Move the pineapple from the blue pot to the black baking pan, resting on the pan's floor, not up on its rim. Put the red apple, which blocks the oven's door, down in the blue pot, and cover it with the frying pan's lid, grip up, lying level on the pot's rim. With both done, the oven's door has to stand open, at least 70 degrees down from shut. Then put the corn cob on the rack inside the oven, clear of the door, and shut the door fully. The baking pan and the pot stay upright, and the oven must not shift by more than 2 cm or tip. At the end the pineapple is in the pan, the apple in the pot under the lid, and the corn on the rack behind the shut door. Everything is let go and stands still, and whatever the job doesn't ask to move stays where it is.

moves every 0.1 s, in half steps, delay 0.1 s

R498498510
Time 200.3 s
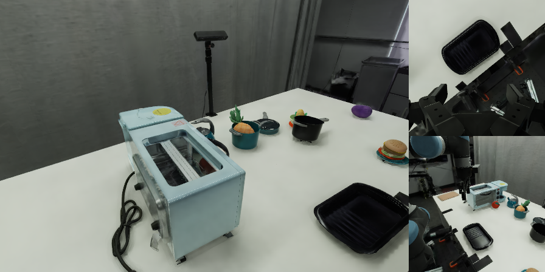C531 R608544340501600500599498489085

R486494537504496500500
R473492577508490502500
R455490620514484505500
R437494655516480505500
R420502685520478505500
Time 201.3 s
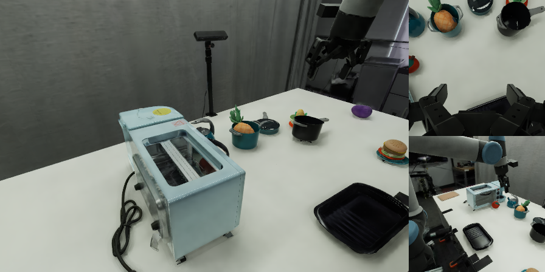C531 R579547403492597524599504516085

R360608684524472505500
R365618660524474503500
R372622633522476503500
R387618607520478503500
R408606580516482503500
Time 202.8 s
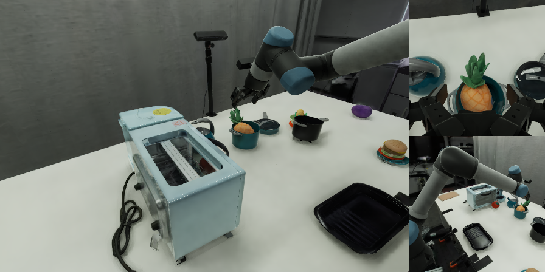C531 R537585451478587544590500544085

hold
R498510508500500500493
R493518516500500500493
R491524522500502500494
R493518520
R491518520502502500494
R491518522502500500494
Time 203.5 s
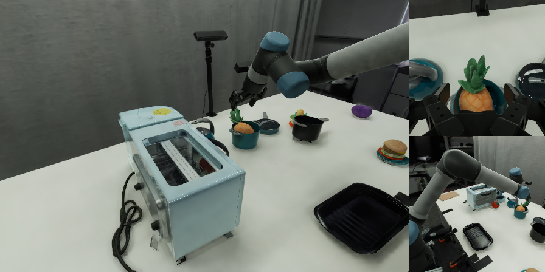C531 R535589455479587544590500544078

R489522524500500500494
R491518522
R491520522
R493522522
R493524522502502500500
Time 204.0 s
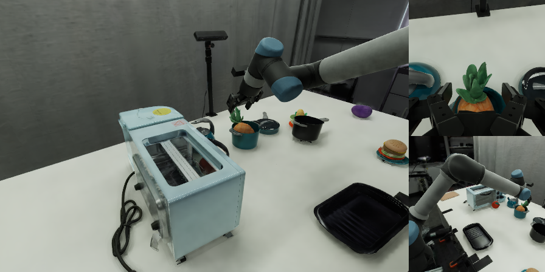C531 R533593459479587544590500544072

R493522518
R493522518
R493524518
R495518514
R496512510
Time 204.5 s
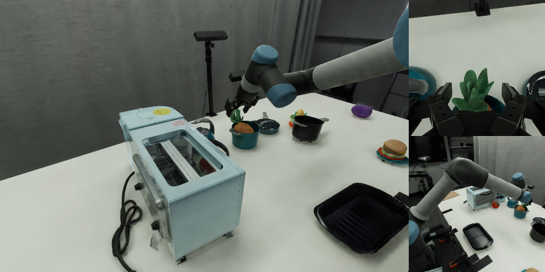C531 R532599462479587545590499543072

R498510510
R498506508500500502460
R500502506500500502460
R500498504500500502460
R502498504500500500460
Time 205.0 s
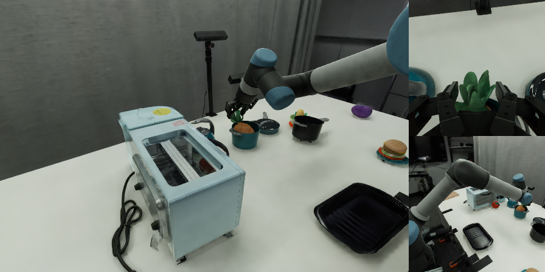C531 R531601463479587545590500543047

R502498504500500500460
R502498502500500500472
R500500502500500500475
R500500502500500500476
R500500500500500500477
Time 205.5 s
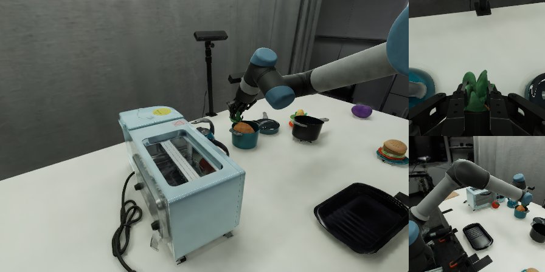C531 R531601464479587545590500543023

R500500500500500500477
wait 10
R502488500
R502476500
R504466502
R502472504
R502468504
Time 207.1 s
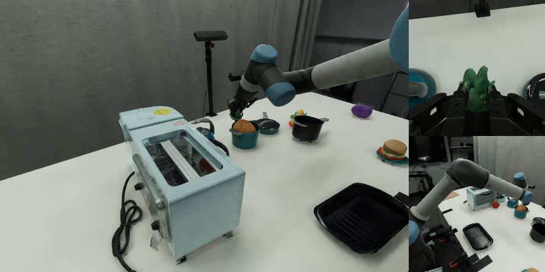C531 R532598464479587544590500543022

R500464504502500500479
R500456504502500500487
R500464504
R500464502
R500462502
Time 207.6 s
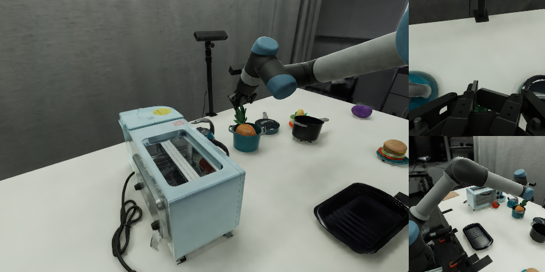C531 R532593464479587544590500543000

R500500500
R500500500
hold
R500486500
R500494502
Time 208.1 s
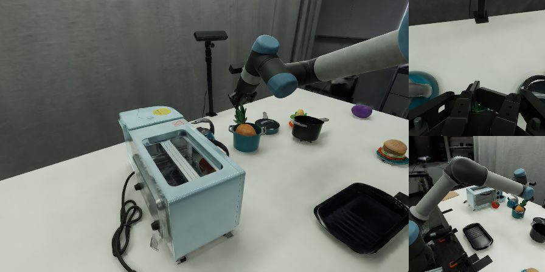C531 R532592464479587545590500543000

R500494502
R500494502500500500540
R500494500500500500540
R500496500500500500540
R500496500500500500540
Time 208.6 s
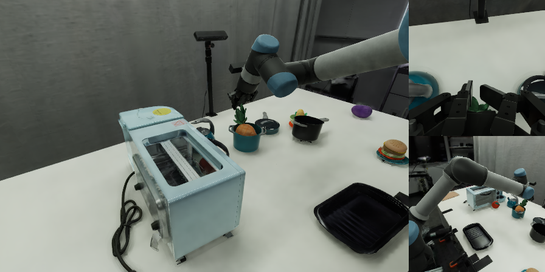C531 R532591464479587545590500543020

R500498500500500500540
R500498500500500500540
R500498500500500500536
R500500500500500500524
R500500500500500500512
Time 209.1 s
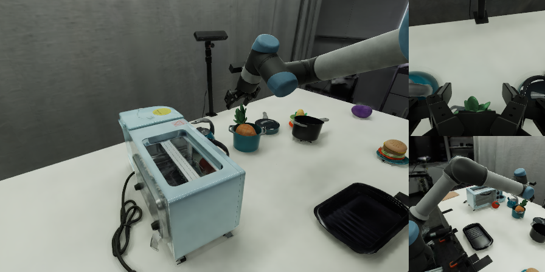C531 R532591464479587545590500543079

hold
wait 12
R504496490
R509492480502500502500
R513488473
R511490476504500502500
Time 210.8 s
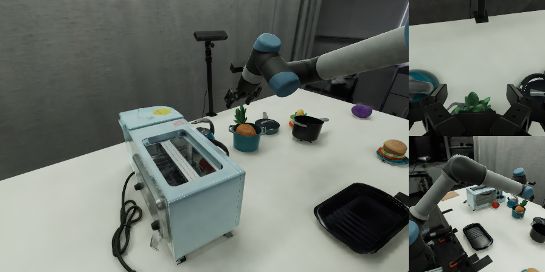C531 R533590462479587545590500543085

R511490476
R511492474504500502500
R511490472
R511492474504500502500
R507494484
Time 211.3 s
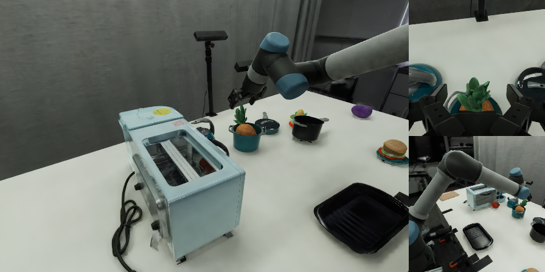C531 R535588456477585547590500543085

R507496486
R507496486502500500500
R509496482
R509496482504500502500
R507496484
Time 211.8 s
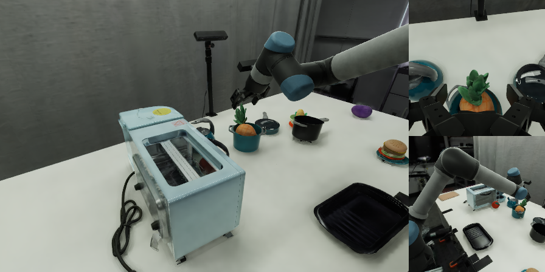C531 R537586453477584549590500543085

R507496486
R505496488
R504498492
R504498492
R502498492502500500500
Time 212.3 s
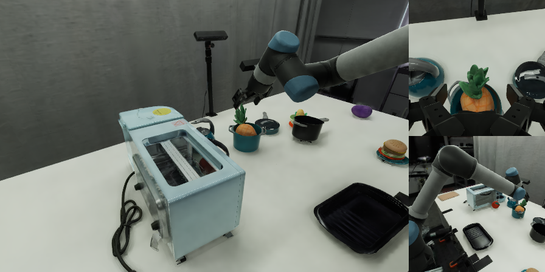C531 R538585450476584549590500543085

R504498490
R502498492
R502500492
R502500492502498502500
R502500492
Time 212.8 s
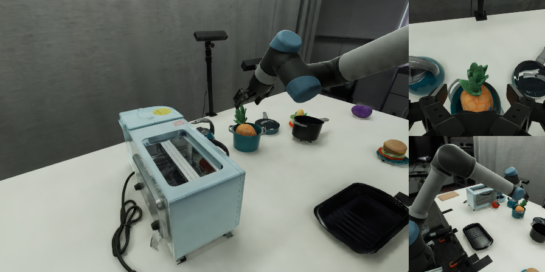C531 R539585449476583550590500543085

R502498492
R502498494
R502500494
R502500494
R502500494
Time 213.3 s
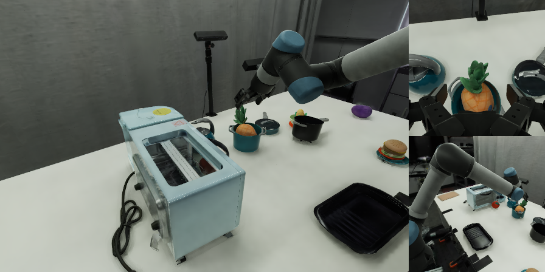C531 R539584447475583551590500544085

R502500494
R502500494
R502500494
R502500494502500500500
R502500494
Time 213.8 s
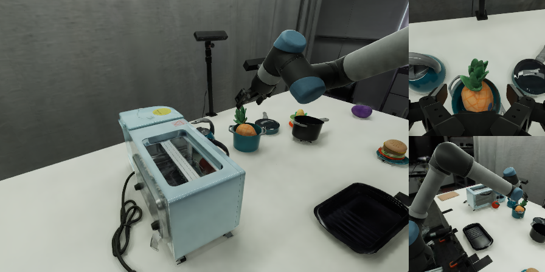C531 R540584446475583551590500544085

R502500496
hold
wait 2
R496512506506500504493
R491520514514498507493
R491524516514498509494
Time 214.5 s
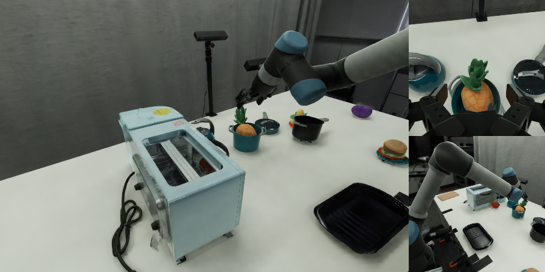C531 R540584447474581553590500544081

R493526516514498507492
R493530516512498507493
R491536518514498507494
R493530512510498504500
R493530514506500504500
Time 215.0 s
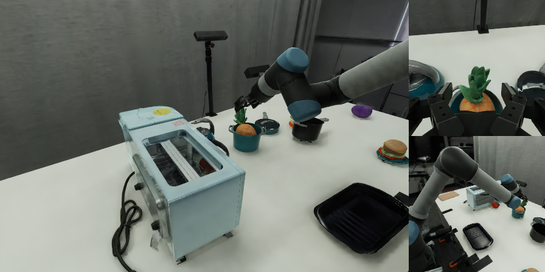C531 R538588450468572562589500546071

R493532516504500502500
R491536522504500502500
R493528516
R493522514
R493522514
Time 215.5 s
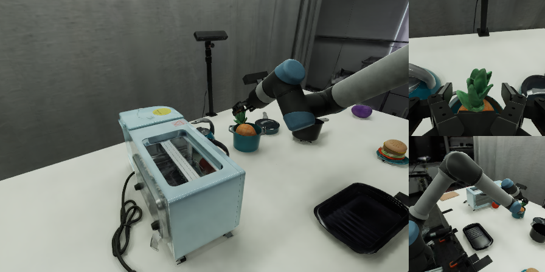C531 R536593454467569564589500546071

R493522514
R493520512
R496514508500500500460
R496512504500500500460
R498510500498500500460
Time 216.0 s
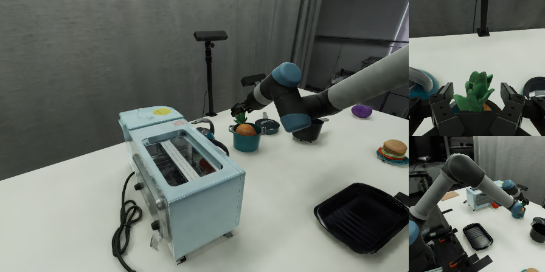C531 R535595456467569565589500546061

R498508500498500500460
R498508500498500500461
R498506502500500500474
R500504502500500500477
R500504500500500500478
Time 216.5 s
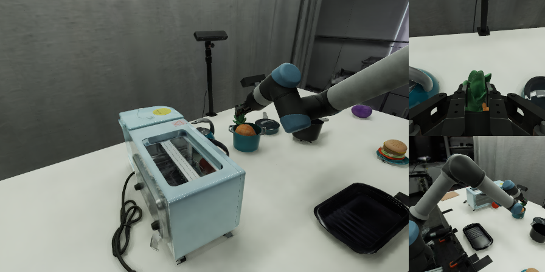C531 R535596456467569564589500546022

R500502500500500500479
R500502500500500500479
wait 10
R500490500
R500478500
R500466500
R500464500
R500460502
R500458502
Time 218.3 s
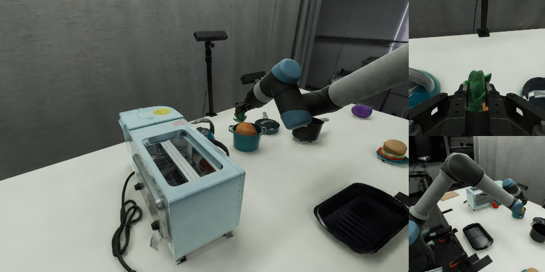C531 R535593456467570564589500546020

R500452502
R500456502
R498454502
R498454502
R500448504
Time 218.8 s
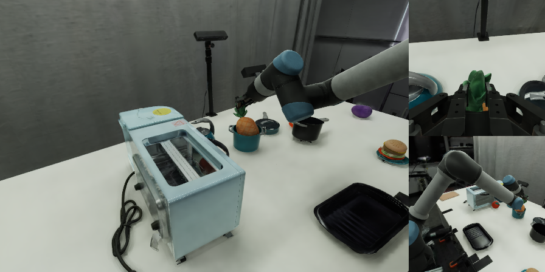C531 R535587456467570564589500546020

R500454504
R500454502
R500452502
R500448502
R498452504
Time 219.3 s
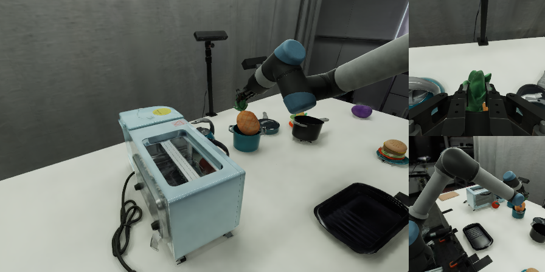C531 R535580456467570564589500546020

R498454502
R500452502
R500450502
R500458502
R498470502
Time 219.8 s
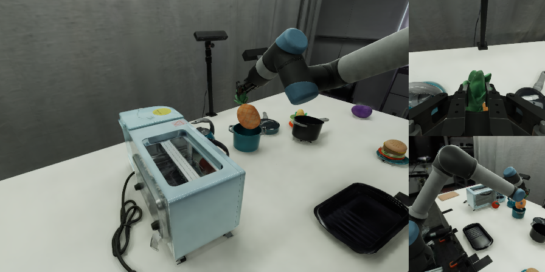C531 R535573456467570564589500546020

R500478502
R500482502
R500482500
R500482500
R500484502
R500490502
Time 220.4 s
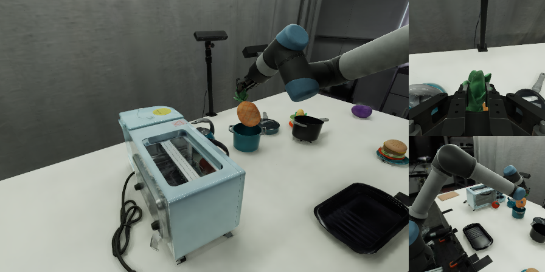C531 R535571456467570564589500546020

R500494500
hold
hold
hold
hold
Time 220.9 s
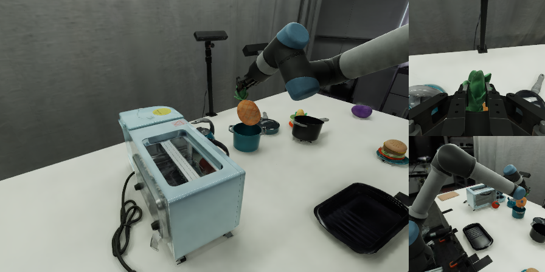C531 R535570456467569564589500546020

R510504496496502502490
R541512488488510503490
R583526470474524507490
R628542448462538510490
R662554419449550514490
R685564390443560518490
R694568356437570517490
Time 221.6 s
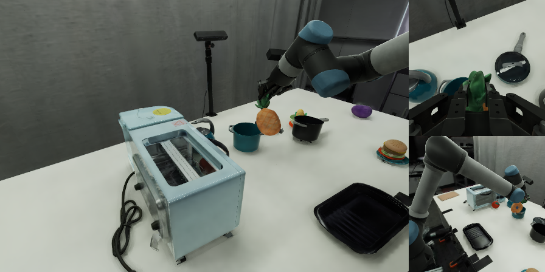C531 R559578445476582551597516520020

R694574324435576517490
R683574296433582515490
R662574277433584515490
R636568270435582511490
R608562273442576509490
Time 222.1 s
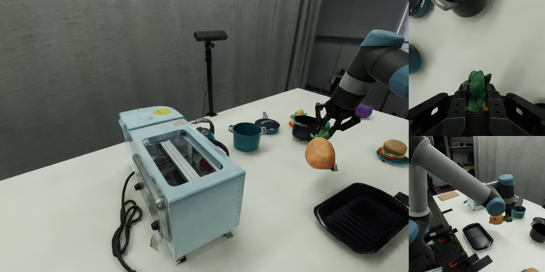C531 R600594402486598515585520451020

R579554289448570506490
R554544318456560504490
R534534361466544503490
R520520413480526501490
R508510462492512500490
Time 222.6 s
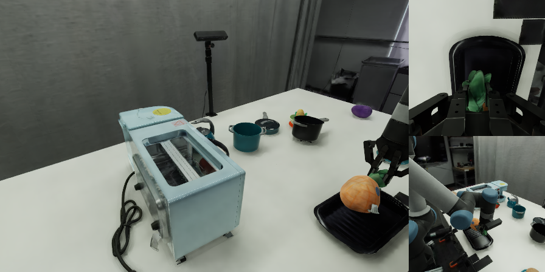C531 R615604361482598487551498414020

R500504490
hold
R500502496
R500502496
R500504496
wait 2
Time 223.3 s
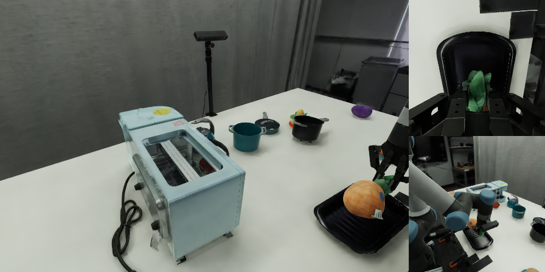C531 R615605358482597486548496413020

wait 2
R502512500498496500490
R506524500498492500490
R508532500500488500490
R506520500502492500490
R504522500
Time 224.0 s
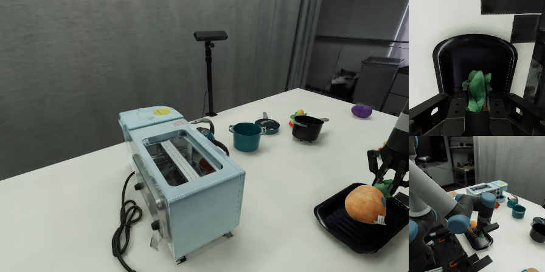C531 R616609358482597484553496415020

R502524502500498500490
R504534502500496500490
R504522502
R502520500
R500518500
